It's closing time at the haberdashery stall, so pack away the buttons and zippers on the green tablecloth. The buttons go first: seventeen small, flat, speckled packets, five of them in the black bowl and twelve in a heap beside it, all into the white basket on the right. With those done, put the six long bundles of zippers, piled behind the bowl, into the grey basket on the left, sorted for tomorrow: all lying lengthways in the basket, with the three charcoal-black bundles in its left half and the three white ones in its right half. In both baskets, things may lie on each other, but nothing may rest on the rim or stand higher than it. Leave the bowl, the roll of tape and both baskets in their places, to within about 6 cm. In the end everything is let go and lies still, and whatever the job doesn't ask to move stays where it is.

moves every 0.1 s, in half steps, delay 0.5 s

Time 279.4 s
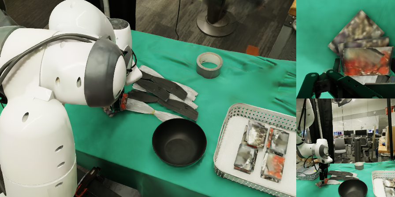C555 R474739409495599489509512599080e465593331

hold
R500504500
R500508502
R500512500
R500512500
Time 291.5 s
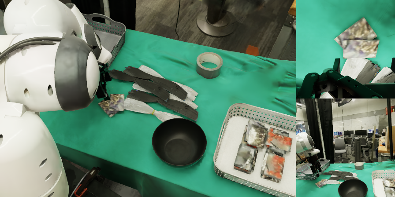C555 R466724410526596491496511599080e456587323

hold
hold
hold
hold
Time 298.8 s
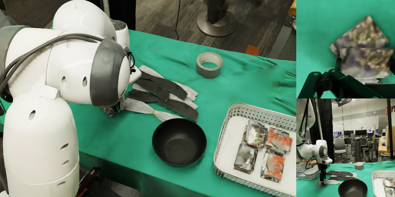C555 R471741409494599487496513599075e466594332

R651396442508416501490
R656414437508410501490
R660434435508406501490
R660446431508406501490
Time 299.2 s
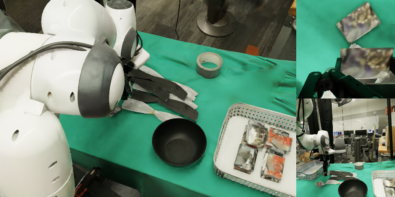C555 R481722410497599487485512598075e465588323

R660460431508410501490
R660468433508414501490
R662476436508426501490
R667484444510436501490
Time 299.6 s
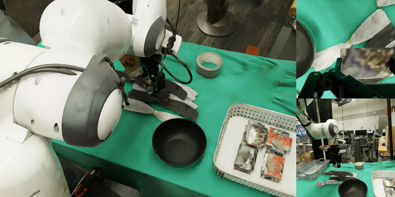C555 R505706403502599490449509585075e466583312

R670494450508456501490
R670508456508474501490
R671522460508484501490
R671532462508490503490
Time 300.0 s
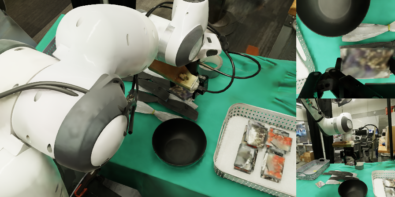C555 R528701393504600492421508560075e469582307

R673544465508492503490
R676552469508494503490
R664562476508494503490
R655570481508494503490
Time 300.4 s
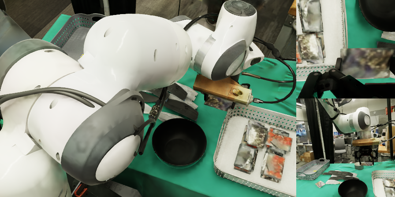C555 R557698379506600494409508540075e476584306

R630578492508494503490
R613582500508494503490
R581580509510494503490
R558578516510494501490
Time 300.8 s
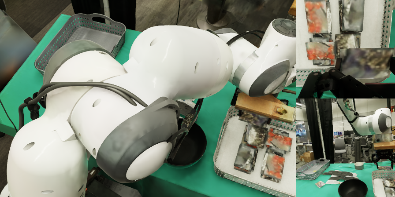C555 R582704369506600494408508539075e489590310

R536562520512496501490
R524550522512496501490
R510528517512496499514
R499512512512496499505
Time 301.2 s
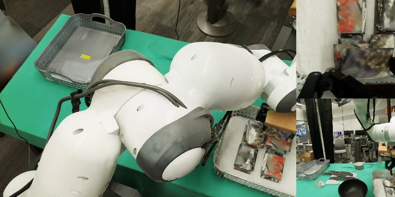C555 R600715363505600493408508538075e501600315

R497502510512496499505
R495496511512496499500
R495498509512496501500
R495498509512496501500
